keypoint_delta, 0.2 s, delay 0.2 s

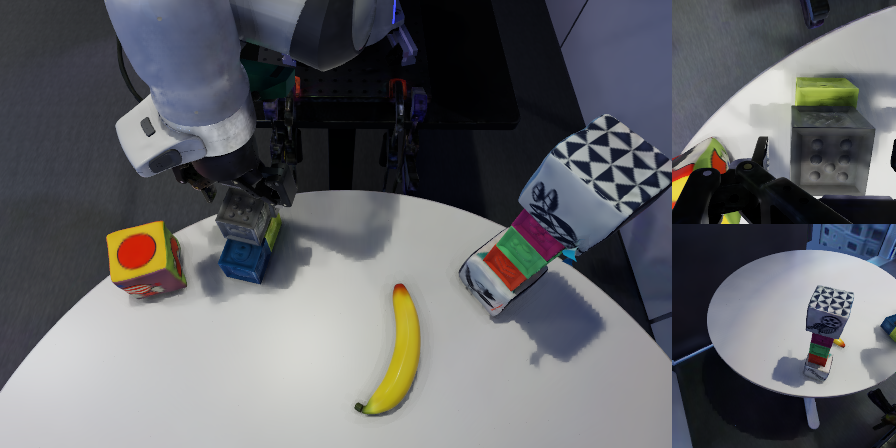R -126 514 289, -1 100 1, 97 1 -24, 88. Camera 615, 0 89 45, 100 0 0

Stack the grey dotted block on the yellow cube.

R498519492501500497501499497
